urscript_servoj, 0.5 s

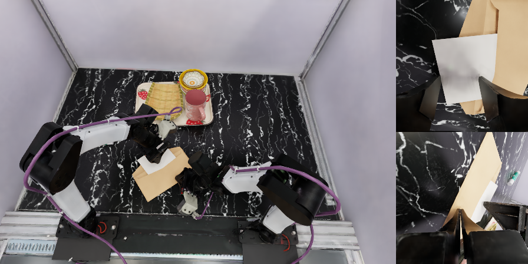R joints 54 92 30 11 -27 -109, 175 14 19, -2 73 -69, 13 68 72, 0. L joints -30 101 59 -31 14 18, 275 113 21, 13 -36 -92, -78 -61 12, 64. Camera -128 -50 870, 52 -1 -86, 3 -100 2
servoj([0.9338, 1.6043, 0.5220, 0.1943, -0.4638, -1.9063]) # right
rq_move(255) # right
servoj([-0.5286, 1.7574, 1.0325, -0.5443, 0.2526, 0.3224]) # left
rq_move(68) # left

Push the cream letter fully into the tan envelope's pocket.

servoj([0.9373, 1.6057, 0.5317, 0.1686, -0.4564, -1.9022]) # right
servoj([-0.5151, 1.7489, 1.0698, -0.5796, 0.2513, 0.3371]) # left
rq_move(66) # left
